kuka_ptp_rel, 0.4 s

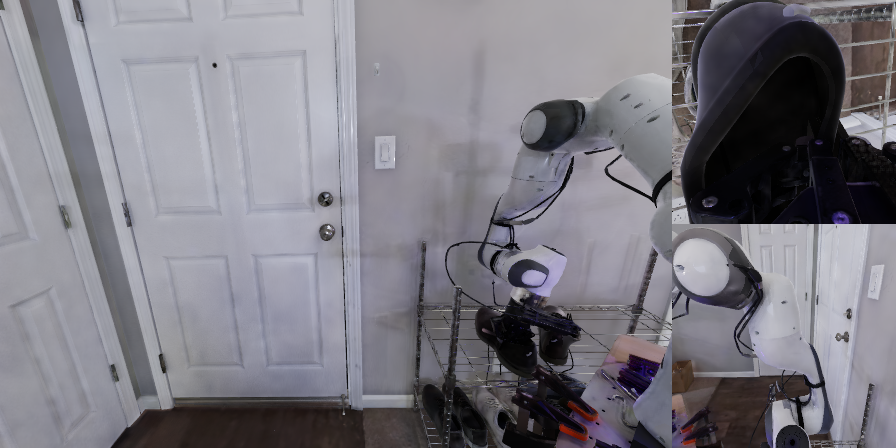R joints -34 49 2 -127 87 164 -74, 360 -227 -126, 20 21 -96, 67 68 29, 8. Camera 55 616 499, 79 -55 -26, -58 -81 -4

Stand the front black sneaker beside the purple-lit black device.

PTP_REL {A1 4.34, A2 -16.48, A3 -4.77, A4 -10.36, A5 -15.68, A6 -3.85, A7 17.23}
GRIP(0.2)
